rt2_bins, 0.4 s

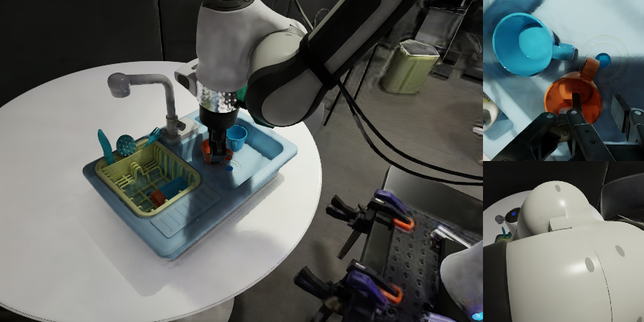R 574 17 83, 10 -12 -99, -60 79 -15, 33. Camera 319 436 547, 29 -65 -70, -86 -49 10

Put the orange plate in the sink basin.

0 126 123 170 130 128 115 158
